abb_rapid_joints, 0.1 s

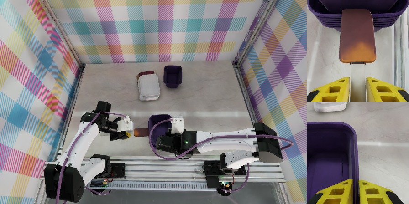R joints 81 80 55 -48 45 72, 160 -48 148, 72 9 -69, 7 -100 -5, 6. L joints -9 59 41 -61 37 74, 159 177 129, 5 -62 -78, -100 -6 -1, 16. Camera -159 26 947, 52 2 -85, -1 -100 -4
T_ROB_R: MoveAbsJ [81.4,80.3,54.8,-47.9,44.6,71.7], vmax, fine, tool0;
T_ROB_R: g_MoveTo 5.7;
T_ROB_L: MoveAbsJ [-9.0,58.8,41.3,-61.1,37.3,73.6], vmax, fine, tool0;
T_ROB_L: g_MoveTo 15.9;

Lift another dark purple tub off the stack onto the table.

T_ROB_R: MoveAbsJ [80.4,80.9,67.7,-60.0,43.6,67.7], vmax, fine, tool0;
T_ROB_R: g_MoveTo 0.0;
T_ROB_L: g_MoveTo 0.0;
